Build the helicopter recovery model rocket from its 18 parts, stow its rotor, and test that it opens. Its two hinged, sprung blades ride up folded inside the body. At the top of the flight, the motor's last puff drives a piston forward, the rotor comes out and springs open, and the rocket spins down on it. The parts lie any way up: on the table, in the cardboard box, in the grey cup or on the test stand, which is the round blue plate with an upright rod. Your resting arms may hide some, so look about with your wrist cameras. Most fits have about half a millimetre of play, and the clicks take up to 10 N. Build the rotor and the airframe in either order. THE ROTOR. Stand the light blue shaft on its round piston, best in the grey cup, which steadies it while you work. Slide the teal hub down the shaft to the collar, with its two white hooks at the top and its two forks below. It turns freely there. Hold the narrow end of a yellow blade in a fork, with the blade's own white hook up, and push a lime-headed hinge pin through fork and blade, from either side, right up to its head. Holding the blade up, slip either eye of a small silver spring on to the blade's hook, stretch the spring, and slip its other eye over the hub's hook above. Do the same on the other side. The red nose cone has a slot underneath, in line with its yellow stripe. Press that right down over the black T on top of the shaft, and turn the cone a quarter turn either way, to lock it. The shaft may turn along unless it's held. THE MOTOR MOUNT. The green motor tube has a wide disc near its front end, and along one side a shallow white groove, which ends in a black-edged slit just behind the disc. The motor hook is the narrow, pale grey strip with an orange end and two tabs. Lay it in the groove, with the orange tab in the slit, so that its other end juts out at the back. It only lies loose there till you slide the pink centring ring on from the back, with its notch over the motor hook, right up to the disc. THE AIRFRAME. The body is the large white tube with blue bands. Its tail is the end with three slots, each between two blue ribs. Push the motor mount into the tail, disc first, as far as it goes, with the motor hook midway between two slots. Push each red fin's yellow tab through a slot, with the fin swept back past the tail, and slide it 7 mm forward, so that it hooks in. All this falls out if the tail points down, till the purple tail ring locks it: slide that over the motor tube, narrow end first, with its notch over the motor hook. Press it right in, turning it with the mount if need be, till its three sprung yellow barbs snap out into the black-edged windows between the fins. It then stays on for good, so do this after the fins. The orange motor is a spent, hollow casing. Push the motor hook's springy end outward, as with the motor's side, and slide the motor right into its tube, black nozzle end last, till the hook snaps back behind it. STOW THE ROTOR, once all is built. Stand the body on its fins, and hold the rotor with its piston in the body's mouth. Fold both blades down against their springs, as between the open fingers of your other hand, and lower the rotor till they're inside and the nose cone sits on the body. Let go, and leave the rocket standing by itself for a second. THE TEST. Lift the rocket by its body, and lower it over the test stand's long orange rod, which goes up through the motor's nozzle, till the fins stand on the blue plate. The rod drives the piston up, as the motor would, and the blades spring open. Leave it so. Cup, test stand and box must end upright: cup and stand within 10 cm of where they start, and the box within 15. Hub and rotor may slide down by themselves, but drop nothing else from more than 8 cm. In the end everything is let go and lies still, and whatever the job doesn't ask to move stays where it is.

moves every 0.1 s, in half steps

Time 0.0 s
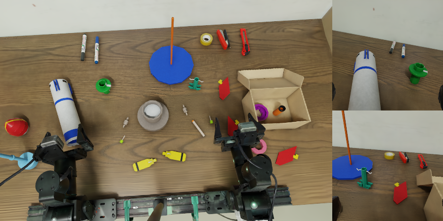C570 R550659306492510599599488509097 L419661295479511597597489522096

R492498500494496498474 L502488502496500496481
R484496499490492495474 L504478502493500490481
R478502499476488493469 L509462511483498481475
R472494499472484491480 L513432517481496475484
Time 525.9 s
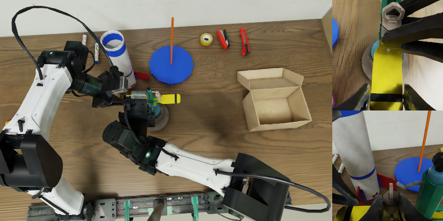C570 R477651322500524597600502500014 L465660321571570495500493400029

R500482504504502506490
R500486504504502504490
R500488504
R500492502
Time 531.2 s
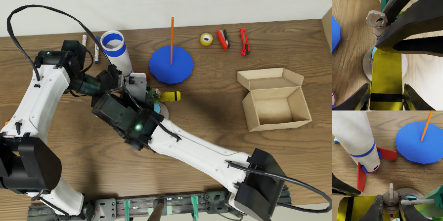C570 R476651323498560580600502502014 L465658321572569497502493400029

R517494489524502495490 L498514502
R517496489524502495490 L498514500
R519498489524502495490 L500512500
R519500489524502495490 L500512500
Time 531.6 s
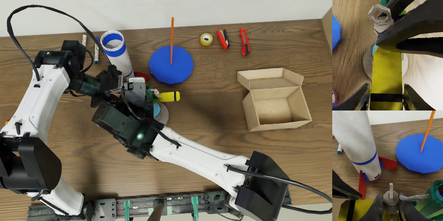C570 R475650323498550587600502502014 L465658321572570497502494400029

R519502489524502495490 L502510500
R519504489524504493490 L502510500
R521506487522504493490 L502510500
R519510487522502491490 L502510500
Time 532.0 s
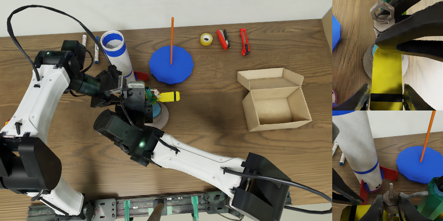C570 R475649323499538593600502501014 L465658321571570497502494400029

R519514487520502491490 L502510500
R521524489517502487490 L502508500
R520534493513502487490 L502508498
R530546496509506480490 L502508500
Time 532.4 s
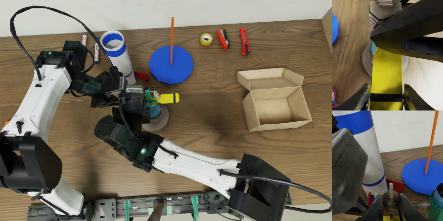C570 R473645323498525597600507501014 L464660321569572496501494400029

R530552498505504478490
R524546497503502484490 L504498500
R522552497497502482490 L502496500
R524560493493500480490 L502496500
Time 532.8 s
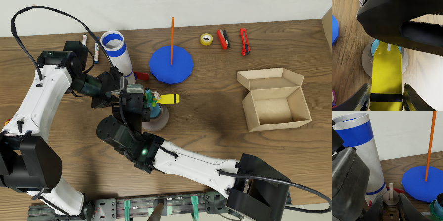C570 R473643324499520598600509500014 L465660321570571496501493400029

R522562493493500480490 L502496500
R522564493493500482490 L504496500
R522564493491500482490 L504496500
R522564493491500482490 L502496500
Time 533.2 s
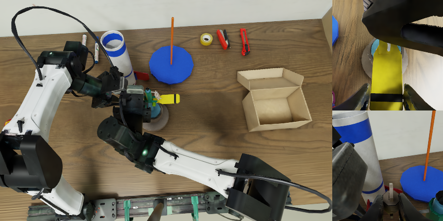C570 R474644323499520598600507500014 L465660321570571495500493400029

R518556495493500484490
R514544497495500488490
R510532499496502492490
R508520500498502494490
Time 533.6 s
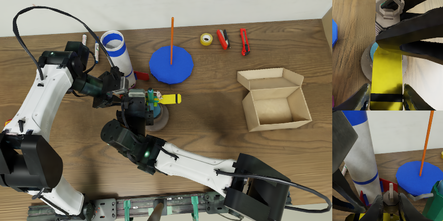C570 R476649322500523597600501500014 L466660321571570495500493400029

R506514502 L496498502
R502506502
hold
hold
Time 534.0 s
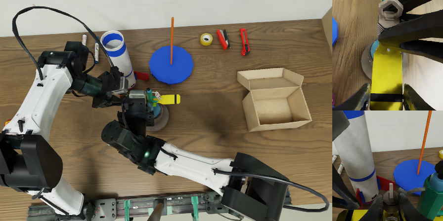C570 R476651322501523597600500499014 L465660321571571495500493400029

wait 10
R494496500
R490494497502498502490
R478486499504496504490
R468476498506496508490
R472490499504496506490
